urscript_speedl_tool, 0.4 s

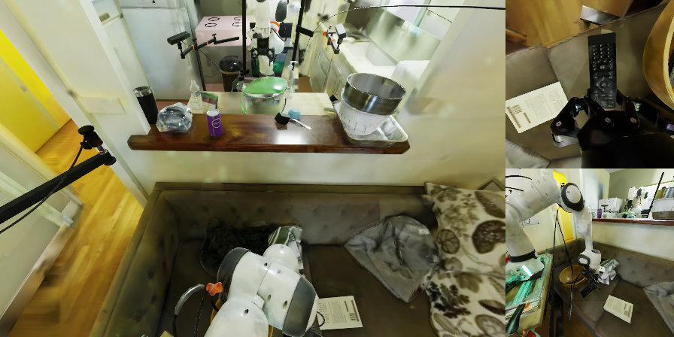R 186 1152 104, 4 99 -14, -95 8 30, 53. Camera 967, 0 75 66, 100 0 0

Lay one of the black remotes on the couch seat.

speedl(in_tool([-0.005, 0.030, 0.092, 0.01, -0.01, 0.00]), a=5)
rq_move(212)
